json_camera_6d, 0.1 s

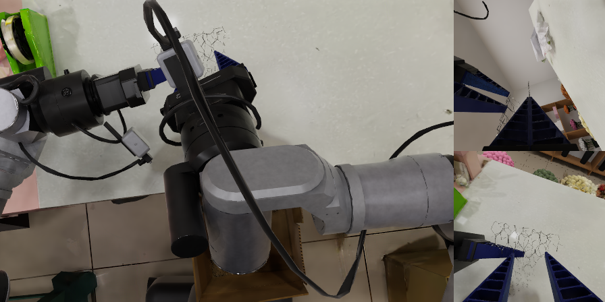R -36 -127 654, -21 -69 69, 90 -41 -15, 46. L -52 -129 696, 97 -25 5, -10 -23 97, 2. Camera 849, 2 -9 -100
{"right": {"position": [-0.036, -0.127, 0.654], "rotation": [-0.387, -0.588, -0.710, 0.898, -0.414, -0.147], "gripper": 0.046}, "left": {"position": [-0.052, -0.129, 0.696], "rotation": [0.233, 0.941, 0.247, -0.105, -0.229, 0.968], "gripper": 0.002}}

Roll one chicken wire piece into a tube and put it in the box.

{"right": {"position": [-0.036, -0.127, 0.654], "rotation": [-0.389, -0.587, -0.710, 0.898, -0.415, -0.148], "gripper": 0.000}, "left": {"position": [-0.052, -0.129, 0.696], "rotation": [0.242, 0.958, 0.156, -0.082, -0.141, 0.987], "gripper": 0.000}}
